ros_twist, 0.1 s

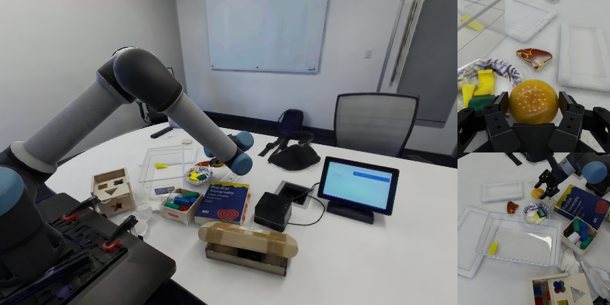R 742 -69 93, 28 68 -68, 93 -38 0, 64. Camera -59 -619 656, 76 46 -47, 50 -86 -3

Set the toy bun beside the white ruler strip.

twist: {linear: {x: 0.131, y: -0.030, z: -0.176}, angular: {x: 0.00, y: 0.00, z: 0.00}}
gripper: {position: 0.024}
